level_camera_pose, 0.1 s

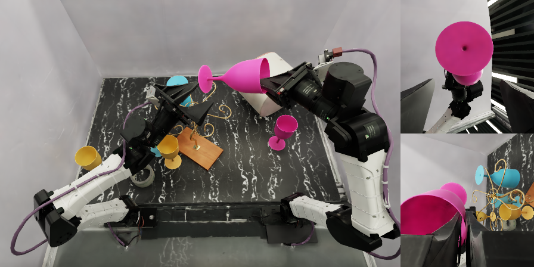R 149 450 417, -52 21 83, 42 91 3, 6. L -13 483 409, 66 -35 67, -41 -91 -7, 88. Camera 959, -3 86 51, 100 3 0
R537613354448521583542591503006 L497621352566465567459409493088

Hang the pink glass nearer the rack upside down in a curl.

R538613354448521583542591503000 L497620354566465566459409493088
